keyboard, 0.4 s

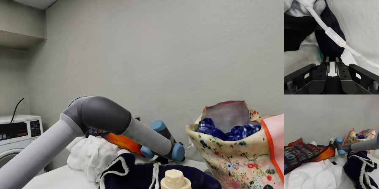R 199 400 1052, 45 77 45, 81 -56 15, 10. Camera 444, 0 1 100, 100 6 0

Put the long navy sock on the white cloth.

> x10
